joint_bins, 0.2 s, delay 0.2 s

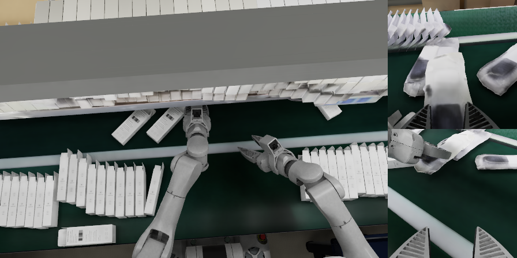R joints -69 -37 5 -142 29 -70 15, 455 -154 85, 58 40 -71, 57 -82 1, 60. L joints 43 -2 26 -100 -22 49 35, 650 25 47, 81 -4 -59, -5 -100 -1, 45. Camera 77 57 1313, 35 -1 -94, -7 -100 -2

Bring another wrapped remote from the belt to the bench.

128 128 128 128 128 128 128 132 132 125 134 131 131 123 131 84
